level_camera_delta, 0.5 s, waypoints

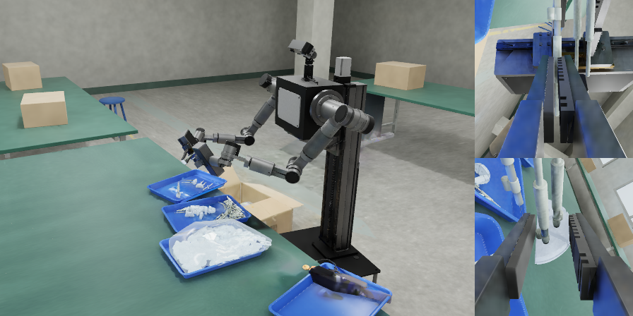R -248 698 1881, -16 18 -97, -54 -84 -6, 19. L -191 682 1884, -46 22 86, -52 -85 -6, 3. Camera 864, 0 34 94, 100 0 0

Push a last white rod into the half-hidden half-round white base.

R500500500500500500481 L482497484498498500497
